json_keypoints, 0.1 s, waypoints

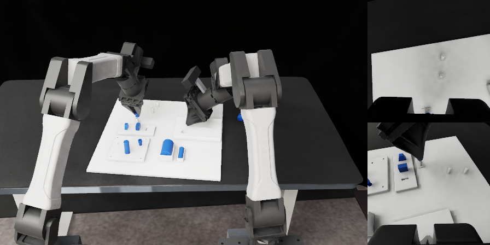R 466 -111 32, 27 73 -62, 93 -36 -2, 0. L 512 60 49, 51 -19 -84, -35 -94 0, 11. Camera -542 -43 776, 81 -4 -59, -5 -100 0
{"right": {"points": [433.6, -198.8, 107.0, 457.0, -107.2, 32.5, 475.7, -114.4, 32.1]}, "left": {"points": [450.0, 82.6, 149.3, 506.4, 45.4, 48.9, 517.1, 74.1, 49.0]}}

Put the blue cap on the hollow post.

{"right": {"points": [432.5, -194.9, 102.8, 456.1, -105.5, 25.7, 474.7, -112.9, 25.4]}, "left": {"points": [449.5, 84.5, 148.3, 508.7, 52.3, 48.5, 515.6, 71.0, 48.5]}}
